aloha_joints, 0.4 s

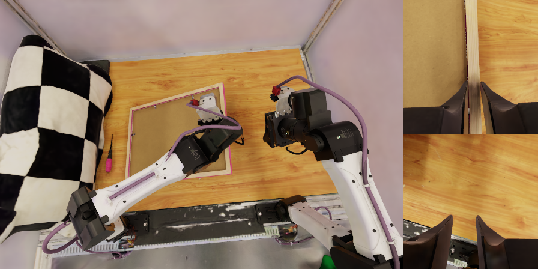R joints 11 68 75 -67 -8 0, 242 -235 226, 46 24 -86, 25 -96 -13, 28. L joints -61 104 89 -28 -31 -57, 296 -96 200, 76 -29 -59, -3 -91 42, 14. Camera 59 -8 844, 32 -2 -95, -8 -100 -1
[-1.059, 1.809, 1.554, -0.494, -0.546, -0.992, 0.16, 0.188, 1.189, 1.309, -1.165, -0.141, 0.002, 0.31]

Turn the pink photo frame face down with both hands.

[-1.079, 1.944, 1.495, -0.451, -0.672, -0.944, 0.00, 0.173, 1.316, 1.245, -1.268, 0.001, 0.120, 0.30]
